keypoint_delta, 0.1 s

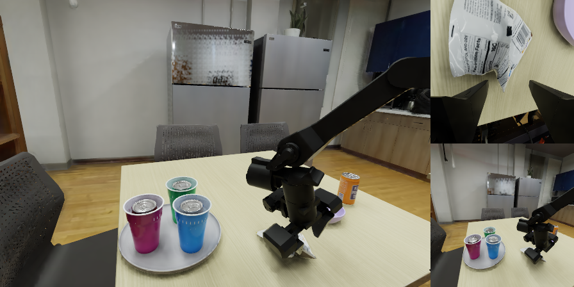R 223 338 406, 33 93 18, 81 -37 45, 58. Camera 393, 1 26 96, 100 -3 0

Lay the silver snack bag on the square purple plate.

R500506500496502498504498502
